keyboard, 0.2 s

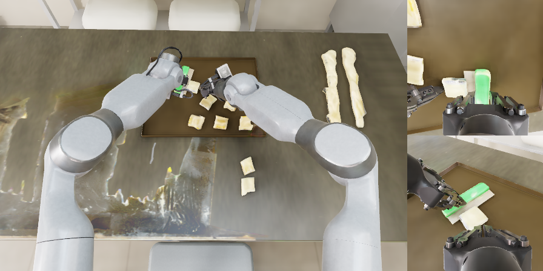R -2 828 652, -42 71 57, 80 0 59, 7. L -83 818 679, 8 83 56, -96 -7 25, 30. Camera 843, 1 88 47, 100 -1 0

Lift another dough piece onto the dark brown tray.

R> d5 L> a7 f1 w2 x30
